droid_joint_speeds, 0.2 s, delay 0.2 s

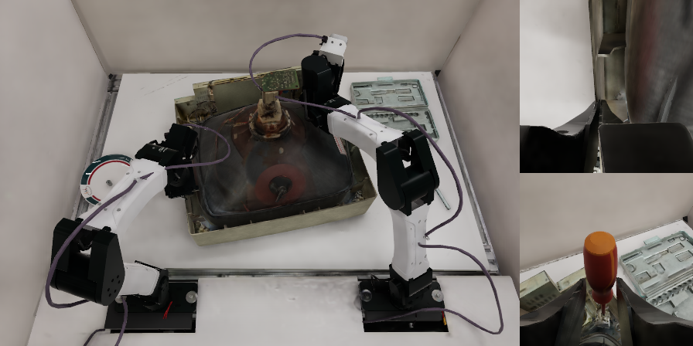R joints 28 119 93 15 51 7, 560 -153 226, 90 -41 -15, -41 -91 4, 30. L joints -18 76 55 -51 -10 -27, 244 240 104, 32 7 -94, 20 -98 -1, 4. Camera -172 37 964, 48 1 -87, 0 -100 -1

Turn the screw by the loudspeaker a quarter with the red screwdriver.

[-0.01, -0.03, -0.05, 0.04, -0.03, 0.01, 1.00, 0.00, 0.00, 0.00, 0.00, 0.00, 0.00, 1.00]
